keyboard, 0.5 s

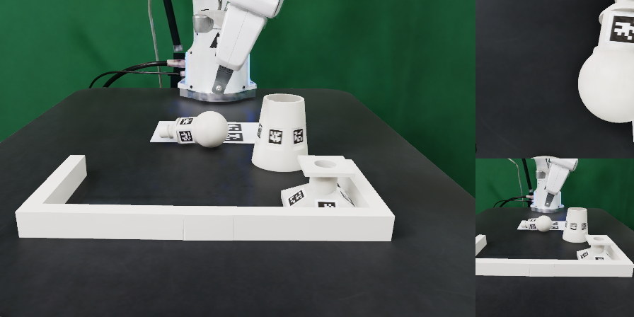R -19 128 689, -33 94 1, 4 0 100, 79. Camera 249, 1 35 94, 100 -3 0

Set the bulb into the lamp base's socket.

> a15 f8 w23 j1
